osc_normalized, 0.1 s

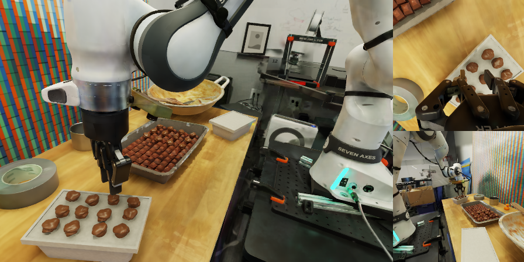R 471 409 113, 0 0 -100, -92 40 0, 37. Camera 194 665 417, 34 -83 -44, -90 -42 11

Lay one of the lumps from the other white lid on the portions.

[-0.001, 0.002, -0.046, 0.000, 0.000, 0.000, 0.10]
